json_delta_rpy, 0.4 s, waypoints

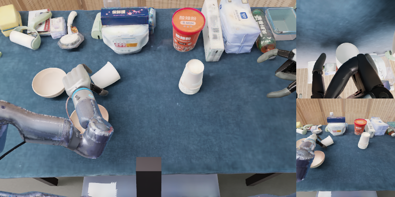R 347 -305 193, 0 97 -24, 100 0 1, 94, tips -34 65 141, -33 153 136, -35 79 81, -47 80 67, -56 85 47. L 436 180 35, 52 -58 -63, 79 61 9, 89, tips 29 70 136, 39 152 135, 33 87 75, 49 84 63, 61 85 46. Camera -1 0 701, 49 1 -87, 0 -100 -1

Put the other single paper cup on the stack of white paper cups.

{"right": {"position": {"x": 0.1, "y": -0.1, "z": 0.1}, "grip": 0.96, "thumb": {"thumb_x": 0.0, "thumb_y": 0.3, "thumb_z": -0.1}, "index": {"index_x": -0.1, "index_y": -0.2, "index_z": 0.0}}, "left": {"position": {"x": 1.1, "y": 1.7, "z": 0.3}, "rotation": {"roll": 0.1, "pitch": -0.1, "yaw": 0.0}, "grip": 0.45, "thumb": {"thumb_x": -2.2, "thumb_y": 11.9, "thumb_z": -6.1}, "index": {"index_x": 1.9, "index_y": -11.8, "index_z": 0.8}}}
